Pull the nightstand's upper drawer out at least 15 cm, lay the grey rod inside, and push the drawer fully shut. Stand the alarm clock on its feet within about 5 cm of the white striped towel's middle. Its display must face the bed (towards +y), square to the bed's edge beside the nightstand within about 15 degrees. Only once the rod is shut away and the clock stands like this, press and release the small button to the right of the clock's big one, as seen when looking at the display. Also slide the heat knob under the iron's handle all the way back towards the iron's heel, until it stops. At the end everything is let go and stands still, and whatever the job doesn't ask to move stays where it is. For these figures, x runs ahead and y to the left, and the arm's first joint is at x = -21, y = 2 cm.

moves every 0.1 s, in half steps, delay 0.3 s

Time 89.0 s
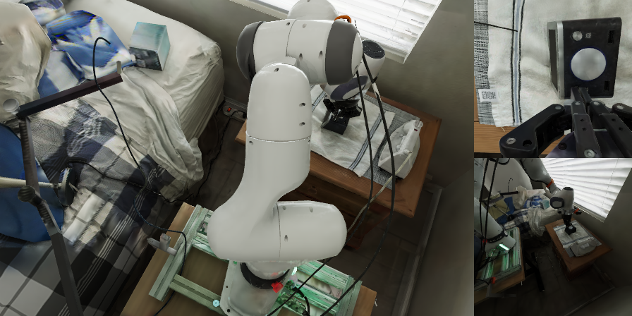C564 R588773419498600503590503457002e528627361

R497496497
R497496497
R497496497
R497496497
R497496497
R497502497
R497508497
R497512497
R497516497
R497522497
R497526497
R498524499
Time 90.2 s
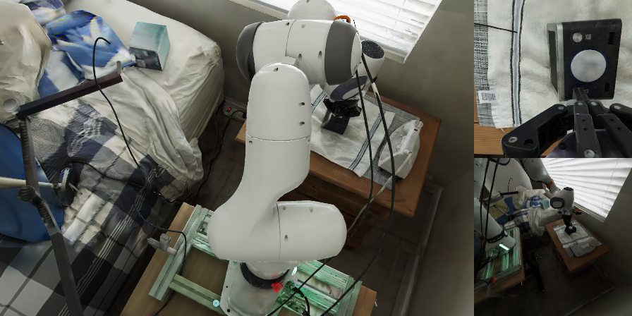C564 R588774420498600503590503457000e528628361

R500520500e499516510
R500516503e498514509
R500516503
R502516501
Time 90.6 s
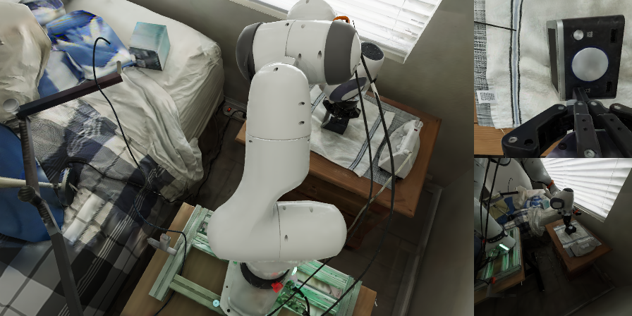C564 R587775419497600503590504456000e528628361

R503516500
R503516500
R503514500
R502514501
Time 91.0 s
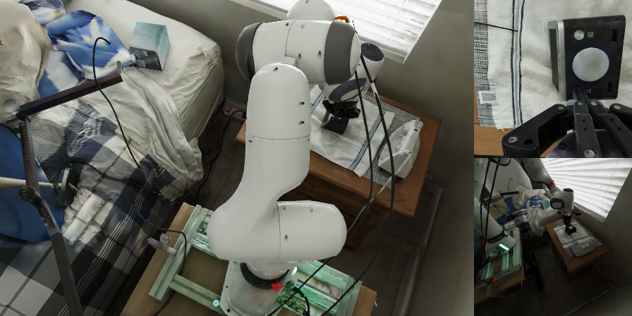C564 R587775419497600503590504456000e528628362

R500492500
R500468500
R507444498498500499514
R511422494499500502508
R522396487497502503540
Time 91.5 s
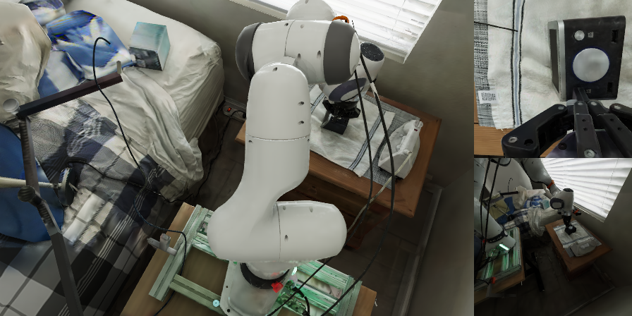C564 R587775419497600503590504457000e527628361

R531376479496502505539e494430449
R539366473496502505540e496428444
R540364469498502506540
R522402472496502505540
